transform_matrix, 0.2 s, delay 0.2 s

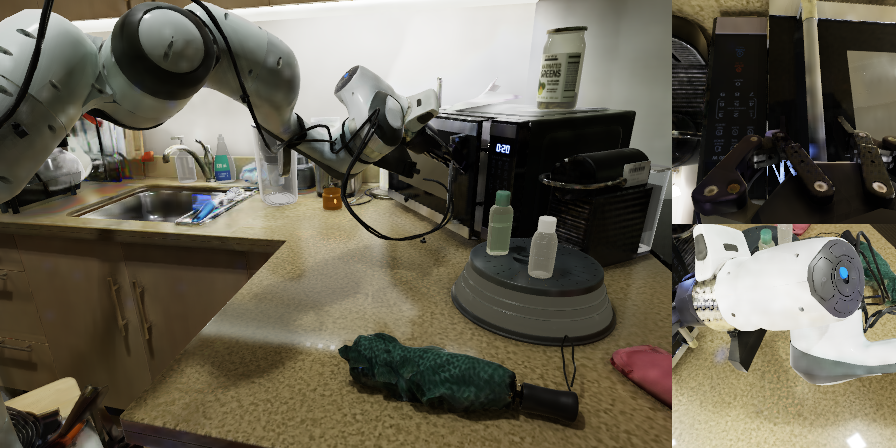R 922 -3 194, 78 -25 -57, 31 95 1, 50. Camera 92 -514 392, 62 71 -33, 74 -67 -3
matrix: -0.542 0.313 0.780 0.922 0.189 0.950 -0.250 -0.003 -0.819 0.011 -0.574 0.194; gripper: 0.050

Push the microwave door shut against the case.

matrix: -0.551 0.304 0.777 0.945 0.171 0.953 -0.252 -0.016 -0.817 -0.006 -0.577 0.183
